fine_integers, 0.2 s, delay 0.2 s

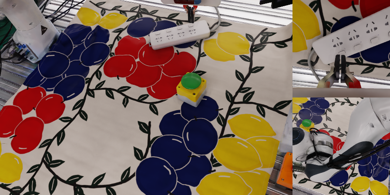R 537 254 62, 0 -1 -100, -98 -19 1, 0. Camera 866 -444 775, -39 40 -83, 87 45 -19
53741,25447,6195,24143,-19944,49,0

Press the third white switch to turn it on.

52164,24348,6770,24201,-19921,39,0
